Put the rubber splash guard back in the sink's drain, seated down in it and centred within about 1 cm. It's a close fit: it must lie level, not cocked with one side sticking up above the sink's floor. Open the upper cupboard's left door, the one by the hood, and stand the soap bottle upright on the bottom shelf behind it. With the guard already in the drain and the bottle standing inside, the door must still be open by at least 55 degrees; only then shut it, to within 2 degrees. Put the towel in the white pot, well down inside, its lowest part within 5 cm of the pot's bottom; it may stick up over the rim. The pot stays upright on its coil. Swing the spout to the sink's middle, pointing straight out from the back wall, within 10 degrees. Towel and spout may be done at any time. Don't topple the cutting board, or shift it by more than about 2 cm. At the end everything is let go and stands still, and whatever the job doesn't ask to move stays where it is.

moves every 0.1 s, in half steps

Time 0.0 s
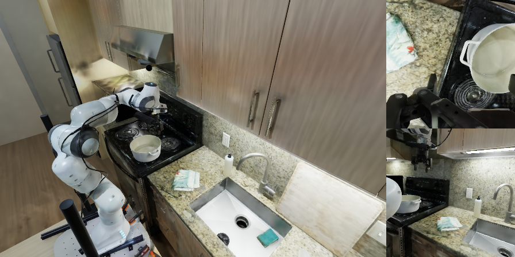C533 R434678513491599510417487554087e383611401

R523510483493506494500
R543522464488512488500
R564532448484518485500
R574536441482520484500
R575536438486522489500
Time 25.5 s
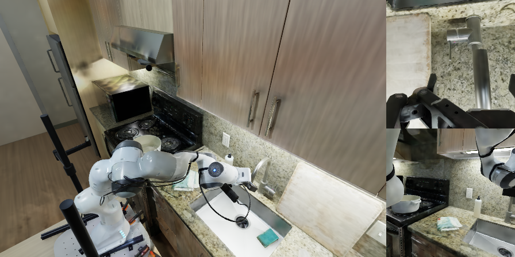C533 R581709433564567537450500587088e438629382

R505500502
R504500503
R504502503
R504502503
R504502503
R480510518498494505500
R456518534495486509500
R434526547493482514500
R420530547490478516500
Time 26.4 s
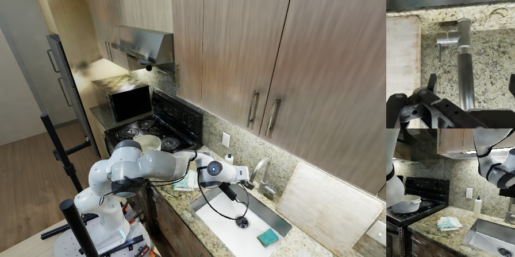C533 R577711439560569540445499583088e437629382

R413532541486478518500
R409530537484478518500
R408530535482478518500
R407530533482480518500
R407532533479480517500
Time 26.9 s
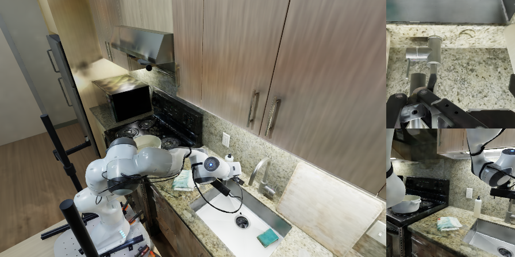C533 R563716450548576544433498575088e433626383

R407532533479480517500
R409532532479478517500
R410532530478478515500
R414532528478480515500
R414534528476480514500
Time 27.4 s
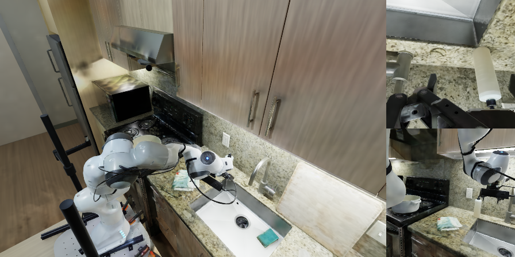C533 R548723460534583544423498564088e430623387

R415534527476480514500
R416534529475478512500
R419534530475478512500
R420534532474478510500
R422534532474478510500
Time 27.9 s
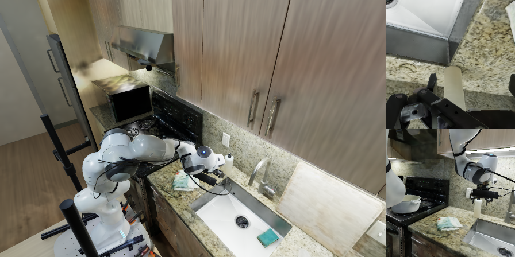C533 R532729469522589539415497553088e427620392

R424534532473478508500
R426534531472478507500
R429536527472478507500
R430538525472478507500
R432538524469480506500
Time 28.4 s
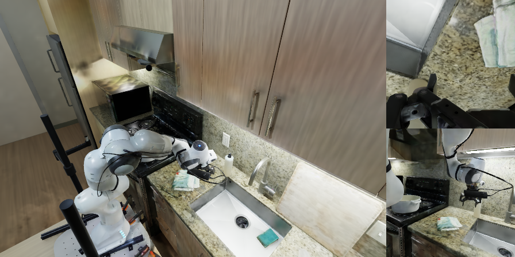C533 R517736479511594532408497538088e427619398

R434536525471482505500
R435536526471482505500
R437536526470482503500
R439536525470482503500
R439536525470482501500
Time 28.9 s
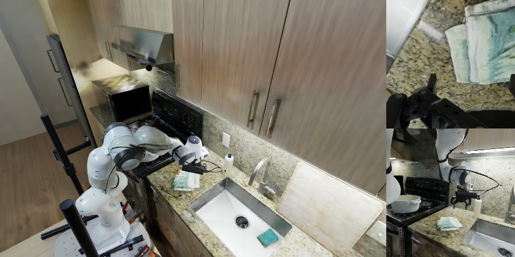C533 R503744488503598521403498524088e428619404

R440536527471482500500
R462524514478488500500
R468524513479490499500
R474524510480490501500
R475524512480492501500
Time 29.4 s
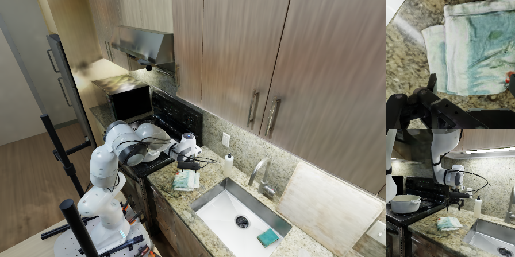C533 R493750493501599511401499513088e429620410

R485516510485494501500
R491512509487496500500
R496510506488496499500
R498512505488498499500
R498510505488498499500
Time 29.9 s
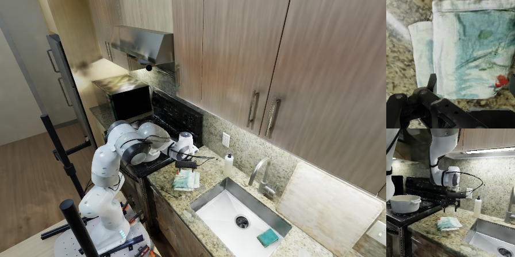C533 R488753496500600506400499507088e430621412

R500510504488498499500
R503508505488498499500
R503508505488500499500
R503508505488500499500
R507506501490502498500
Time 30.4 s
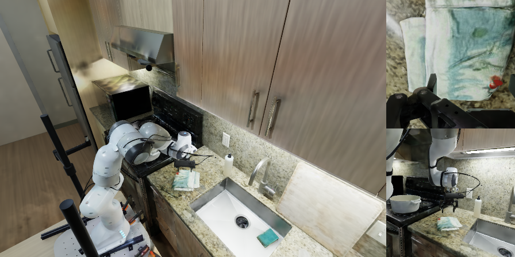C533 R485754498499600503400499504088e432622414

R511502499492502497500
R515500495492502497500
R516500492492504497500
R516500492492504497500
R515500495492504497500
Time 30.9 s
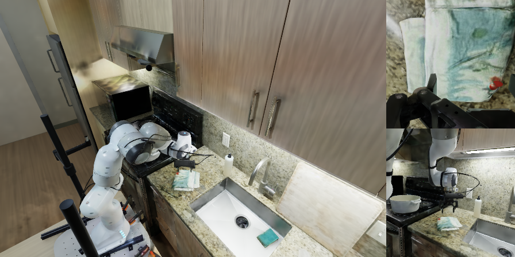C533 R485755498499600502400499504088e432622414

R512498497495502498500
R509498500
R504500500
hold
hold
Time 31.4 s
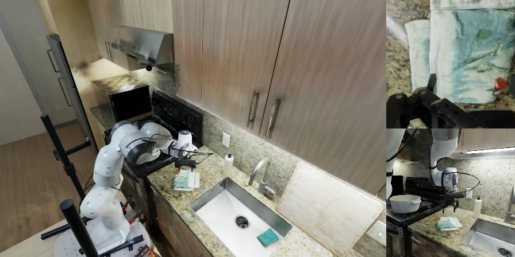C533 R487755498500600500400500505088e433623415

hold
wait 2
R499522498
R497546499
R498568501
R497580508503498501500
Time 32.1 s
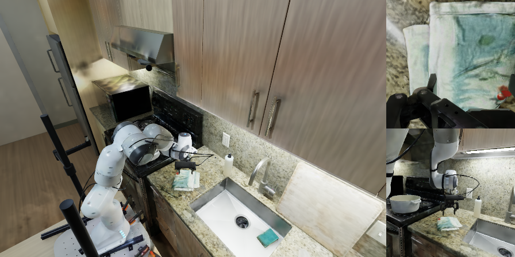C533 R487760496500600497400501505088e436625416

R496582511505498502500
R500580513507498501500
R502570514507500501500
R502562514506500499500
R503540516506500499460
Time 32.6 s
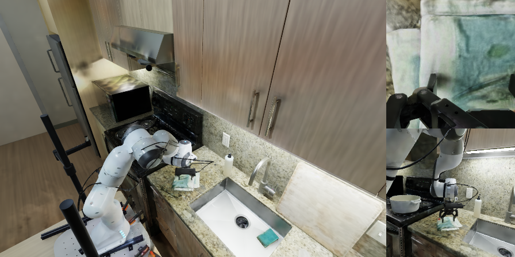C533 R486774496499600497400500504086e444632418

R503520516506500499460
R504506514506500499460
R502504510504500500460
R498506505504500500460
R494510501503500501460
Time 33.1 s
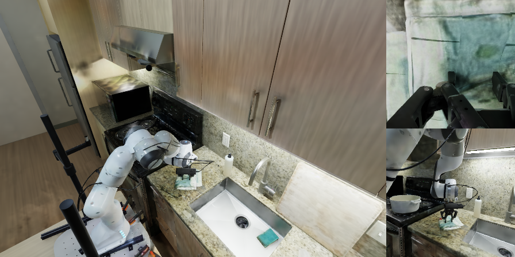C533 R487774498500600498400501503044e445633419

R493510499503500501460
R492512497503500501460
R492512497503500501460
R492512497503500501460
R492512497
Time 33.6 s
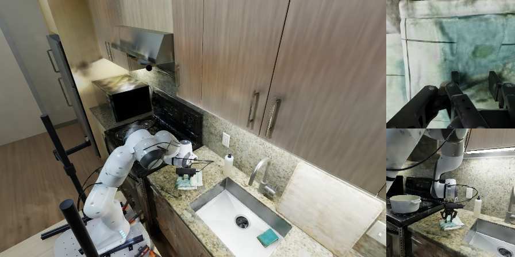C533 R488774498501600498400501503040e445633419

R492510497
R492510497
R492510497
R492466497
R490420498
R483378501501502502490
R477344498498502501490
R461332497493504499490
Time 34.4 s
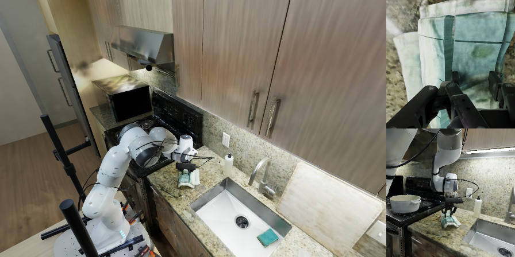C533 R486761501498600501400498507040e438628418

R445334497488504497490
R428344501483508497490
R418354506481508498490
R417360511481510498490
R419362516484512499490
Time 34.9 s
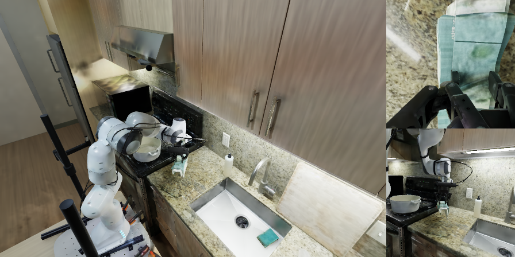C533 R474736506497600493401498513040e418617420

R419362521484516499490
R417364526484516499490
R414364530485516501490
R412364533485516501490
R410366534486516502490
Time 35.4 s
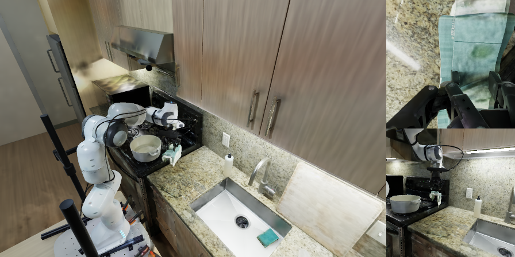C533 R460712512497599484403500522040e403613423

R409366537486516504490
R432404526491512504490
R457442516495508504490
R476474505498504505490
R482490500499502507490
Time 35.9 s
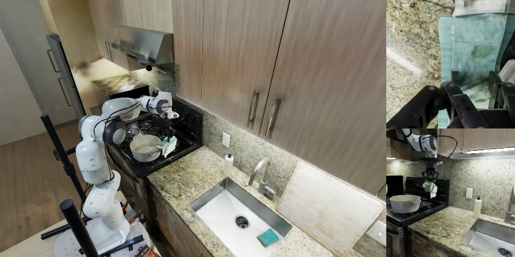C533 R452699515496598479404502528040e401613424

R484492499501500506490
R485492501
R487492502
R491492500
R496494500
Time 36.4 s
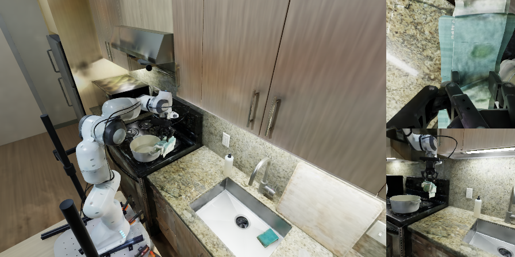C533 R450698516493598480404500529040e401613424

R499496498
hold
hold
hold
hold
